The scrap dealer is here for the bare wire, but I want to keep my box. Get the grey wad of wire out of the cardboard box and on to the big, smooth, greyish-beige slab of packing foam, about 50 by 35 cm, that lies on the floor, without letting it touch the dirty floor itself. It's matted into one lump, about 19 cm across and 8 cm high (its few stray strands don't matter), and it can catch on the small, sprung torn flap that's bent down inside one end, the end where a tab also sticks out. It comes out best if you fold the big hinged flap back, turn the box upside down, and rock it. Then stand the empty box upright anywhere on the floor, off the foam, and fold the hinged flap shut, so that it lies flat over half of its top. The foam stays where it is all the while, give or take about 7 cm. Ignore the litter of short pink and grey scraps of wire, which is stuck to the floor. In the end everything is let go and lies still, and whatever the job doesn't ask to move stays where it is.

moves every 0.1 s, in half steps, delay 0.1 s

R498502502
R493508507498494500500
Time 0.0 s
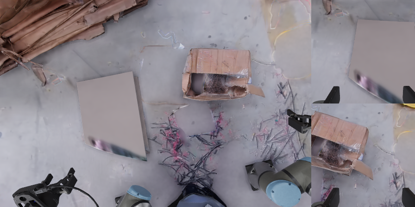C596 R603677242490590543596498527088 L390675184489589544596498526088

R485518513496488499500
R477530522492482499500
R472540531490478500500
R468550539487472502500
R465556546489468504500
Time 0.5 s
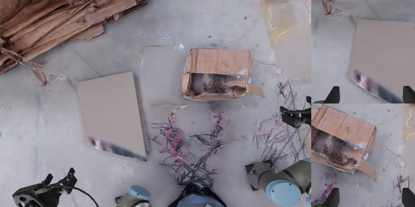C596 R598684247484592535592500540088 L390675184489589544596498526088

R464562550489464506500
R465570554490462508500
R469580557490458510500
R472584562493458513500
R478592563495456517500
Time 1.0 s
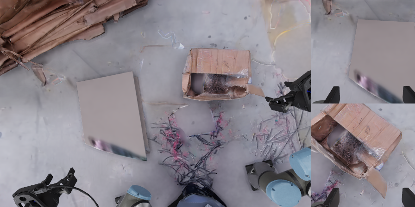C596 R590700260469593521575510566088 L390675184489589544596498526088

R486592564500456520500
R492594564503456525500
R499594561507458526500
R507596558509462528500
R514592554513464529500
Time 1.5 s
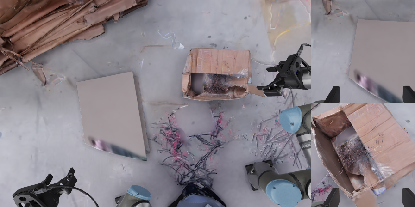C596 R588719272449586511549518585088 L390675184489589544596498526088

R519590548515468529500
R524584543519470528500
R527578538521476528500
R531570532523478527500
R530562526522482524500
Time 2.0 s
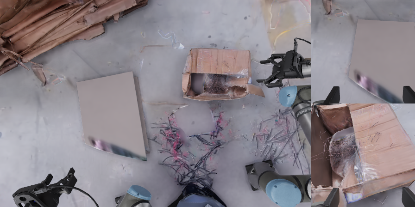C596 R593740283428569507522513597088 L390675184489589544596498526088

R531558520520486522500
R527546517519490520500
R524538513515492515500
R519528508512494510500
R513518505509498506500
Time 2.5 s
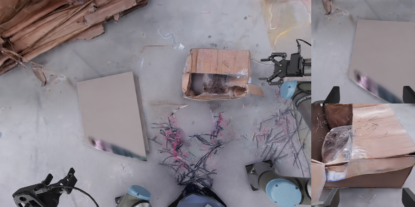C596 R599750286419558509512503599088 L390675184489589544596498526088

R506506503
hold
hold
hold
hold
R490504500499498504460
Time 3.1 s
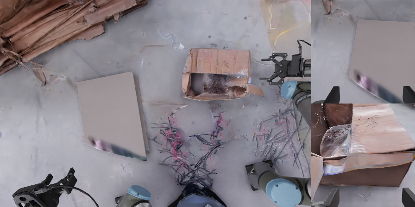C596 R600751287418556510512499599088 L390675184489589544596498526088

R480508500499496508460
R471512501500494512460
R471510501502494513460
R471510501502494513460
R471510501502496513460
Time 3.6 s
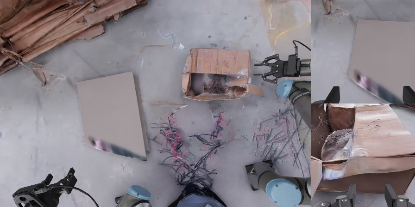C596 R595753286413550507508500600028 L390675184489589544596498526088

R471510501500496512472
R471510501502496513488
R473496501500494510495
R477482502502496509500
R485446505
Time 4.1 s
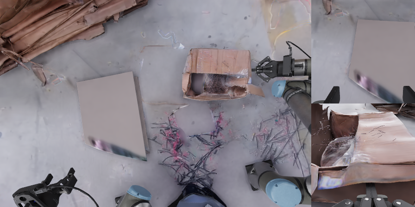C596 R589754287409542505505501600000 L390675184489589544596498526088

R491418506
R491396515
R490394519
R488394530500498500540
R487396534500498500540
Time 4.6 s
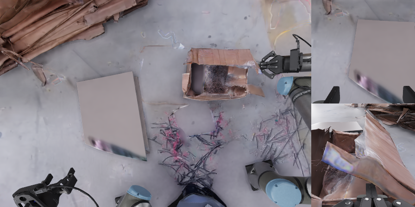C596 R587734290409541504505501600002 L390675184489589544596498526088

R489398545500500500540
R491400547500500500540
R496434534500500500528
R495470513502500500515
hold
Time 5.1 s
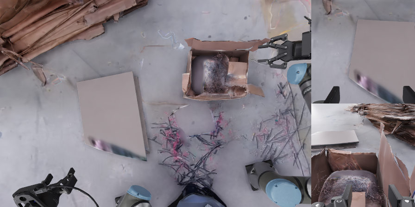C596 R585717298409541504505501600057 L390675184489589544596498526088

hold
hold
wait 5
R487504485496500499500
R456516441488498500500
R419532381476498497500
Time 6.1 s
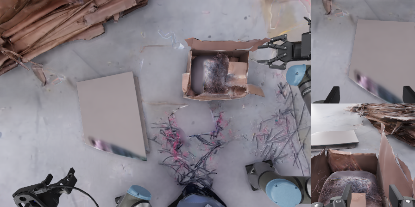C596 R584717296409541504505502600057 L390675184489589544596498526088

R398544330470498498500
R400546308466500496500
R422542320470500496500
R453530373478500496500
R481516441490500498500
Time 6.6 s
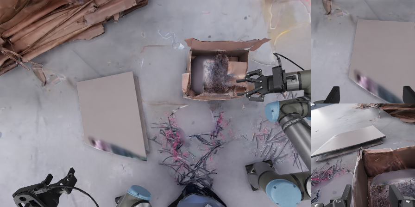C596 R563726257410543493504525597057 L390675184489589544596498526088

R497506485
hold
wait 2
R490506498500502500496
R480512498
R470516498
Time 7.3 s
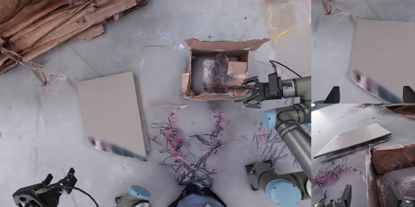C596 R561727255410543493505525597053 L390675184489589544596498526088

R472518499
R470516498500500500495
R470518496500500500495
R470518498
R472518497
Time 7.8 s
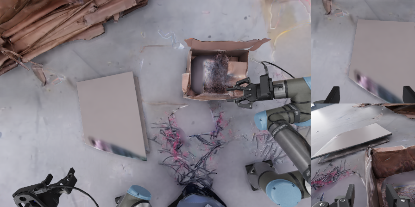C596 R554730255410543494505525597048 L390675184489589544596498526088

R472516499
R470516496
R470518498
R470518496
R482512499498500500460
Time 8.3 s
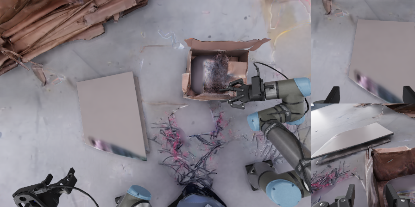C596 R549733254410543494505525597048 L390675184489589544596498526088

R492506499498500500460
R500502500498500500460
R500500502500500500471
R500500502500500500485
R500500502500500500485
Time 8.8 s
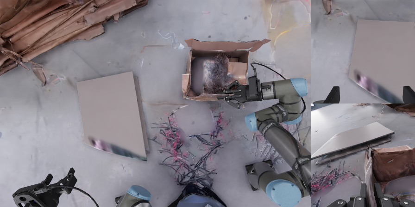C596 R547734254410543493505526596015 L390675184489589544596498526088

R500500500500500500485
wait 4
R500490500 L496494497
R500478500 L493488497
R500466500 L489482494
R500462500 L487484493
R500460500 L487484493
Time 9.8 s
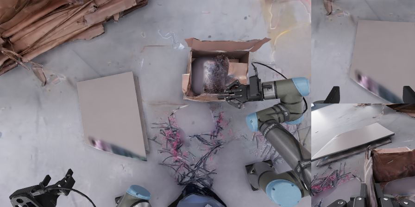C596 R547731254410543493505526596015 L389673183489589544596498526088

R500468502 L489486496
R498468502 L491486496
R496468501 L489484494
R494462501500504500490 L489482494
R492462500 L487482493
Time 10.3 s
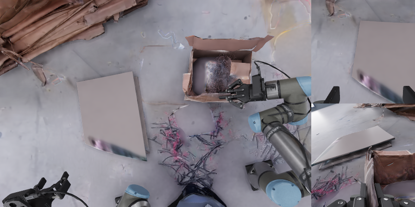C596 R547724254410543493506527596015 L386669181489589544596498526088

R492462500500504502490 L489484496
R494468499 L489486496
R490470498500506502490 L491488496
R484470499498508500490 L491486494
R478468498498512500490 L489484494
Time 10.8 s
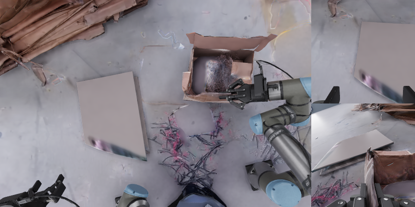C596 R545717254410543497510528596015 L384666180489589544596498526088

R478470498498512500490 L489484494
R478468498498512502490 L489486496
R480470498496510501490 L489486496
R480470498496510501490 L489484496
R478470498498512502490 L489484494
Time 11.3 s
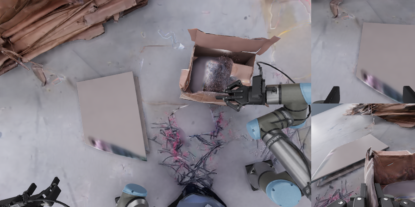C596 R540712254410543503517531593015 L382663179489589544596498526088

R476472497498514502490 L491484494
R476472496498514502490 L489486494
R476472496496514499490 L489486496
R476472497496512499490 L489486496
R482476499498510500490 L493488497
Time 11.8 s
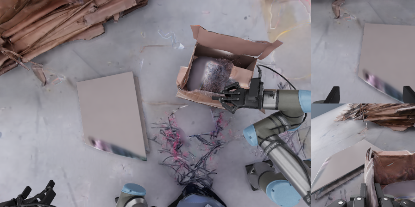C596 R535706253411543512528534590015 L380660178489589544596498526088

R482476499498510502490 L493488495
R480472498498512502490 L491488496
R476472496496512501490 L489486496
R478472498498512502490 L489486496
R478472498498512502490 L491486494
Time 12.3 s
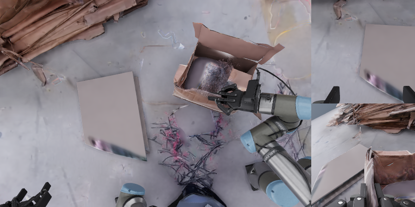C596 R531701253412543518535537586015 L378657177489589544596498526088

R476472497498514502490 L489484494
R480476496498510502490 L493488497
R480476496498510502490 L491488496
R482476499496512501490 L493488497
R476470497496514501490 L489486494
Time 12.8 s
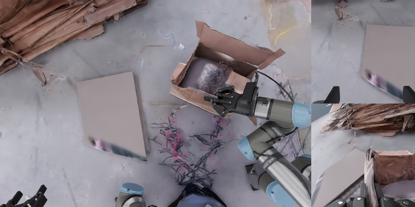C596 R526696253414543525544539581015 L376654176489589544596498526088

R478470498496514499490 L489486494
R476468497498512500490 L489486494
R478468498498512502490 L489484496
R480474498498510502490 L493488497
R482476499498510502490 L493488497
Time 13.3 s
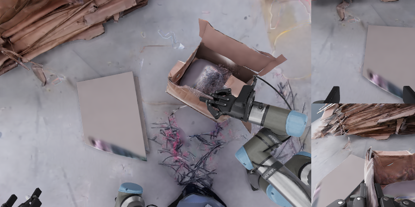C596 R521692253416545532551542575015 L374651175489589544596498526088

R480474498498512502490 L493488495
R478470498496514501490 L489486496
R476468497496514501490 L489486496
R478470498496512501490 L489486496
R478472498498510502490 L491486494
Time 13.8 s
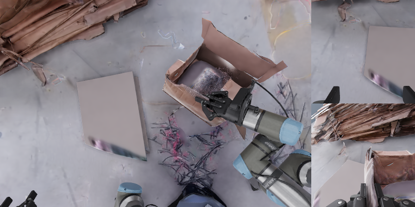C596 R517687252420546539558544568015 L372649174489589544596498526088

R482474497498510502490 L491488494
R488482498500506500490 L494492497
R490484498500506502490 L494494499
R490484500500506502490 L496494499
R486478497498508502490 L494492497
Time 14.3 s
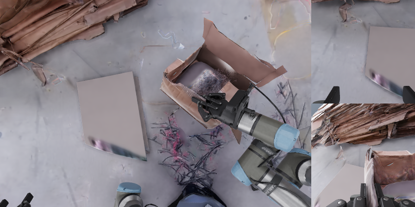C596 R513683252423546543563546563015 L370646173489589544596498526088

R488480498498506500490 L494492497
R488482498498506500490 L494492497
R490484500500506502490 L496494499
R490484498500506502490 L496494497
R492484499 L496494499
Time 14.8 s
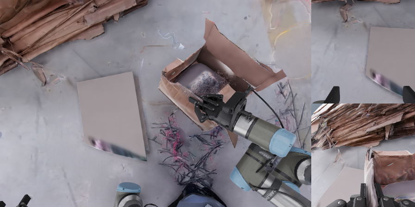C596 R511681252425547546566547559015 L369645172489589544596498526088

R492484499500504502490 L496494497
R494486499 L496496499
R494488499500504502490 L496496497
R496488499 L496496499
R494490499500504500490 L498496500
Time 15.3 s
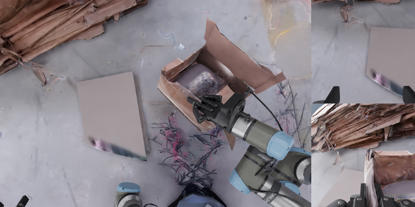C596 R510679252426547548567547557015 L369644172489589544596498526088

R496490499 L498498500
R494490499 L498496500
R496488499500502502490
R496488499 L498496500
R496490499
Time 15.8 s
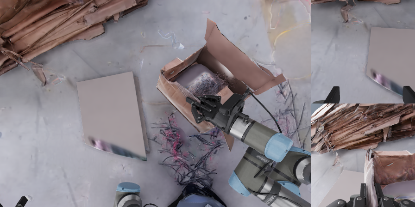C596 R509678252427548549568547555015 L368643172489589544596498526088

R496490499500502502490 L498498498
R496490499 L498498500
R496490499 L496496499
R496490499500502500490 L498496500
R496490499 L498498500
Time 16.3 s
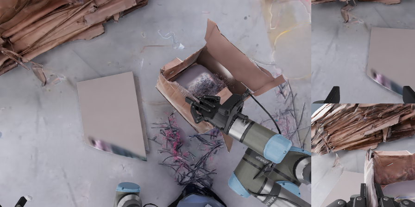C596 R508677252428548550569548554015 L368643172489589544596498526088

R496492497
R500492500
R500494498
R500494500
R500494500
hold
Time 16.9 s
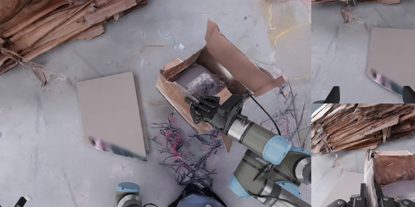C596 R508676252428548550569548554015 L368643172490589544596498526088

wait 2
R494496501497502504490
R471494503494504509490
R440490507488506520490
R407490509482506529490
R382492510474508538490
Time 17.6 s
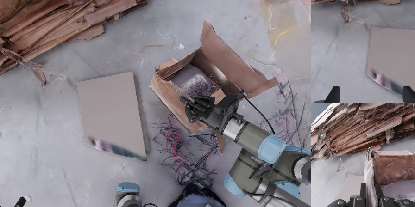C596 R499674253425543550565558549015 L368643172489589544596498526088

R362496506467506545490
R351502500462506550490
R347512493460504551490
R346522485458502551490
R352534478456498551490
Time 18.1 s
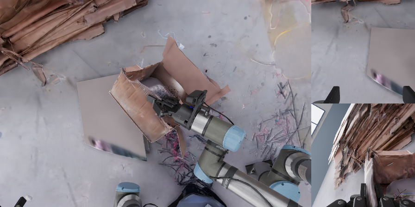C596 R470674253415527544542586528015 L368643172489589544596498526088

R365542472454496548490
R382546467457494543490
R400546467460492537490
R419546466468492531490
R442538473473494523490
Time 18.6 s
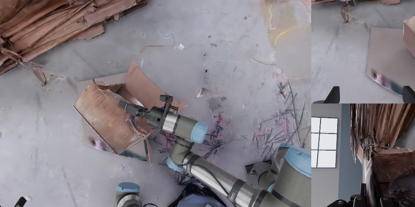C596 R443683247407509535508600497015 L368643172489589544596498526088

R465526481485496513490
R485512493493498507490
R494506497
R498504498
hold
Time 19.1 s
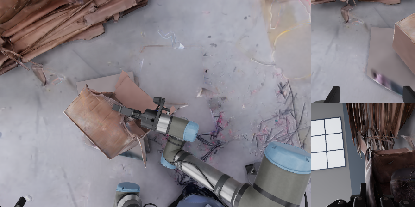C596 R437687244405504532500599488015 L368643172489589544596498526088

hold
hold
hold
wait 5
R500506500493500507490
R500512500488502512490
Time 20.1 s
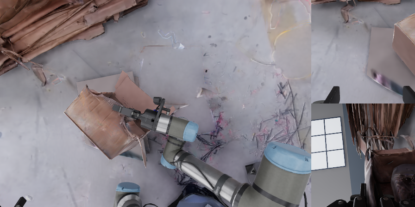C596 R437687244405503532499599487015 L368643172489589544596498526088

R500516500483502517490
R500512500487502514490
R500512500488500512490
R500508502490502512490
R500508502490502512490
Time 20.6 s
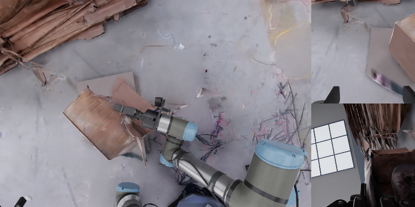C596 R437690244406497533489597477015 L368643172489589544596498526088

R498506502490502510490
R498506500492500509490
R498506500492500509490
R500504500495500507490
R500502500495502507490
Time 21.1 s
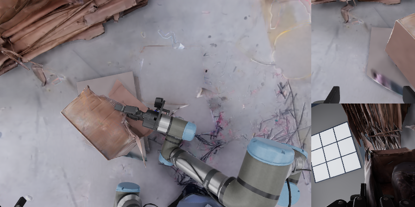C596 R437692244406493534482594471015 L368643172489589544596498526088

R500502500495502507490
R500504500495502507490
R500502502493500507490
R500502502493500507490
R498502502493500507490
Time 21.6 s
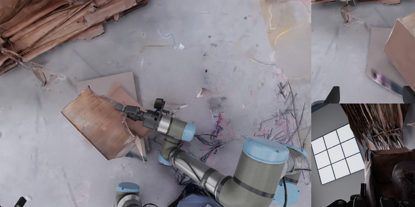C596 R437693244407489535476591466015 L368643172489589544596498526088

R500504502495502507490
R498502500495500507490
R500502500495500507490
R500502500488500512490
R500502502482502519490
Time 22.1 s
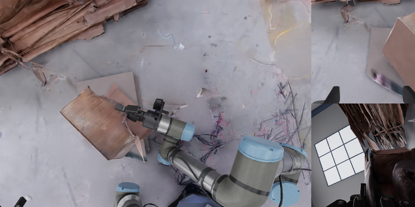C596 R437694244408486536471588461015 L368643172489589544596498526088

R500502500477504522490
R500500502477504522490
R500498500477502522490
R500498502479502523490
R500498500479502523490
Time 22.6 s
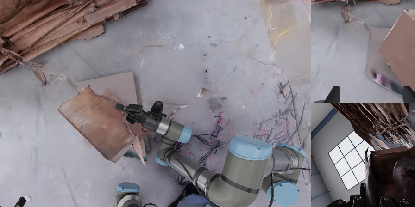C596 R437695244412478541458575449015 L368643172489589544596498526088

R500498502477504522490
R500496500477502522490
R500496500477502522490
R500498500479502523490
R500498502477502522490
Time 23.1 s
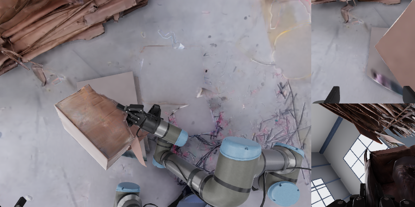C596 R437695244417471547445556438016 L368643172489589544596498526088

R500498502475502524490
R500498502472502527490
R500498500472504529490
R500498502470504529490
R500498502470504531490
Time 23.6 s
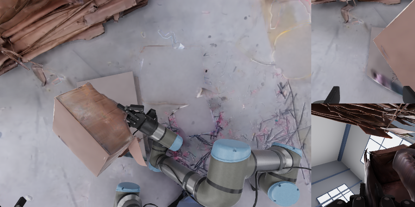C596 R437695244426465557434528430016 L368643172489589544596498526088

R500500502470502531490
R500500500480502519490
R500500500491500506490
hold
hold
